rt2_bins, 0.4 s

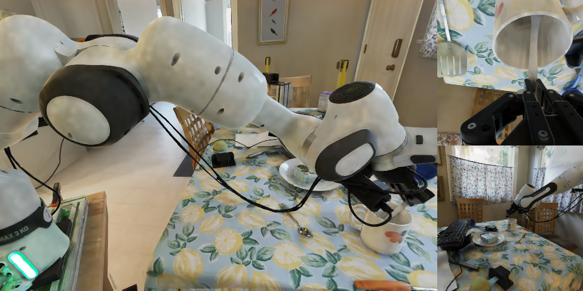R 844 -340 125, 59 -18 -79, 29 96 0, 11. Camera 289 -526 482, 35 83 -43, 91 -41 -6

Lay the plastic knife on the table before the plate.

0 132 126 186 128 128 128 255
